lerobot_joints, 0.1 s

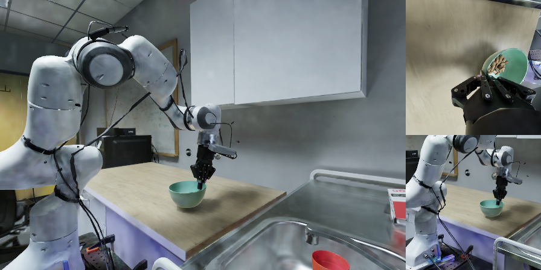R joints 86 -27 -96 -121 -29 108 -79, 466 -142 229, -23 1 -97, -97 8 23, 5. Camera -124 -693 472, 74 67 -4, 67 -74 -1
{"j1.pos": 86.2, "j2.pos": -26.6, "j3.pos": -95.7, "j4.pos": -121.5, "j5.pos": -29.4, "j6.pos": 107.8, "j7.pos": -79.1, "grip.pos": 6}

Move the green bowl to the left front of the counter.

{"j1.pos": 84.6, "j2.pos": -26.2, "j3.pos": -93.8, "j4.pos": -120.6, "j5.pos": -28.2, "j6.pos": 105.0, "j7.pos": -79.8, "grip.pos": 0}
